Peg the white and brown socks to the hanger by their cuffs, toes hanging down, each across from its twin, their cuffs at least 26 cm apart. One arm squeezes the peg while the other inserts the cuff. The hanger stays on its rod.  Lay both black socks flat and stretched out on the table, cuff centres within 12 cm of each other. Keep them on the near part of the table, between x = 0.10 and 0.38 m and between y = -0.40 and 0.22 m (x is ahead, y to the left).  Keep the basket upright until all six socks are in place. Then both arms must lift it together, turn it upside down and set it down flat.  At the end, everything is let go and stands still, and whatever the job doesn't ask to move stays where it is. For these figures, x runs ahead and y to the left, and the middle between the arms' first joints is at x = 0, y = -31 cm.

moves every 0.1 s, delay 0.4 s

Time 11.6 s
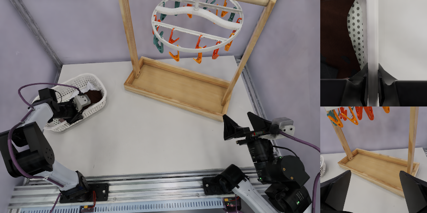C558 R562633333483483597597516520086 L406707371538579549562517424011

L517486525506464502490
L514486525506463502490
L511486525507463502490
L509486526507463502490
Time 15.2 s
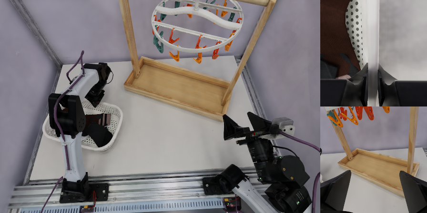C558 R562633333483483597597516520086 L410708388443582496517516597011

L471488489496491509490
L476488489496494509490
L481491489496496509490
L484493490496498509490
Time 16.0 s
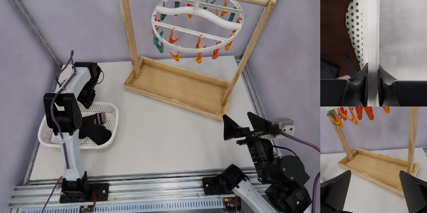C558 R562633333483483597597516520086 L401708386444581485499517599011

L485498490496498508490
L485498490496498508490
L485498490496498508490
L485498490496498508490
L485499491496499508490
L486499491496499508490
L489498493496500506490
L493498495497501504490
L497498497498501502490
L500498499
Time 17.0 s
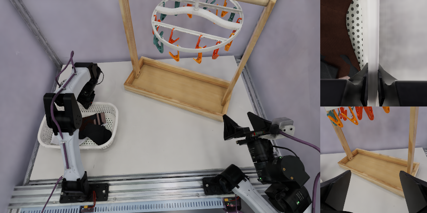C558 R562633333483483597597516520086 L399708385442580484496517598011

L501498500
L502498500
L502498501
L502498501
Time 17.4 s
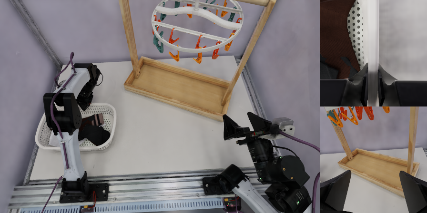C558 R562633333483483597597516520086 L397708383439577481494519598011

L502498501
L502498501
L502498501
L502498501
L502498501
L502498501
L502498501
L501498501
L501499501
L501499501501500500535
L501499502501500500535
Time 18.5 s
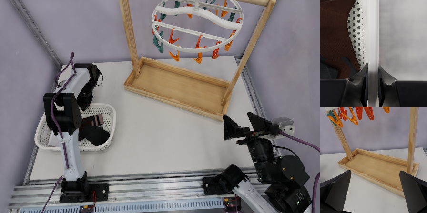C558 R562633333483483597597516520086 L397708383438576481495520598011

L501499503501500500531
L500500506504499500500
L501501507504499500500
L501502506504499500500
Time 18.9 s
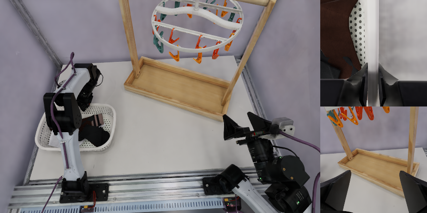C558 R562633333483483597597516520086 L397708382438576480496522597028

L501502506504499500500
L500502506503499500500
L500501504
L503495503504499500500
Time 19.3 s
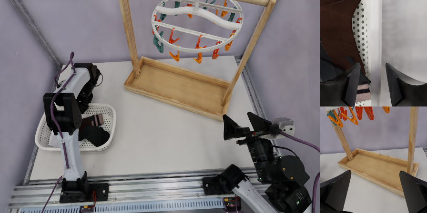C558 R562633333483483597597516520086 L396707381438576479496523597044

L505488503505499500500
L509475503509499500500
L513463503512500500500
L517453501514501500500
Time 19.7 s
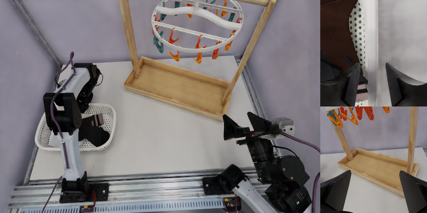C558 R562633333483483597597516520086 L397707383438576481496522598044

L517449497514501499500
L515457485511502497500
L512467474507504496500
L511480460503506493500
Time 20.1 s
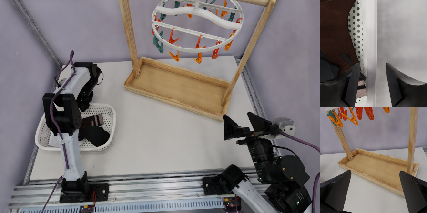C558 R562633333483483597597516520086 L398704384438577485496515599044

L512488456502508490500
L513495466501508490500
L514500467499510488500
L514504467498512487500
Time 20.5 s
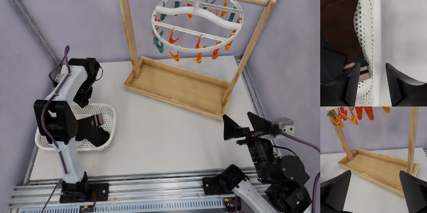C558 R562633333483483597597516520086 L402691380438578496498503600044

L514509461496512486500
L512505470498510488500
L512503477499509489500
L510505480498508490500
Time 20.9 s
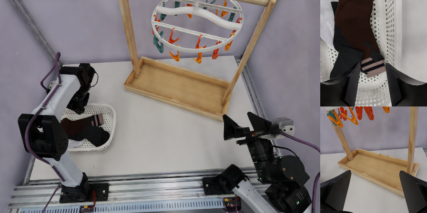C558 R562633333483483597597516520086 L403687369443582501503501600044

L509508479497508490500
L508507480497507491500
L508505483498506492500
L508505486498505493500
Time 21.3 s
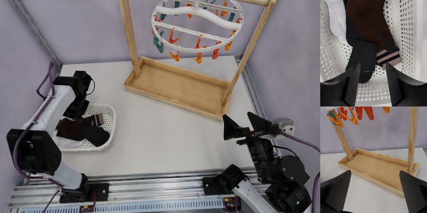C558 R562633333483483597597516520086 L406688359449586505512501599044

L508506487498505493500
L507506487497505493500
L507505487498504493500
L506505488498504493500
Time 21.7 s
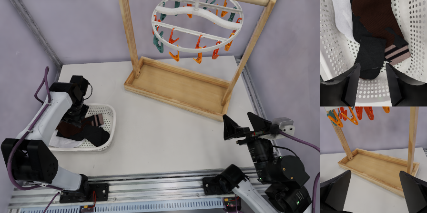C558 R562633333483483597597516520086 L407688354453588506517502599044

L506505491498503494500
L506505494498503495500
L506505496498503495500
L506505497498503496500
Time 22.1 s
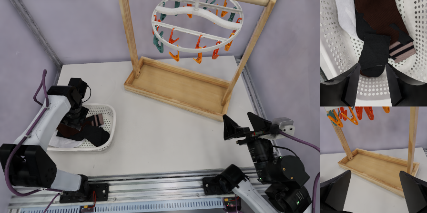C558 R562633333483483597597516520086 L407689351456589507519502598044

L506505497498502496500
L505505497498502496500
L505504497498502496500
L503503498499501497500
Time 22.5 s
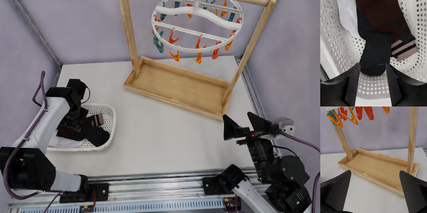C558 R562633333483483597597516520086 L408689350457590507520502598044

L502501499
hold
hold
hold
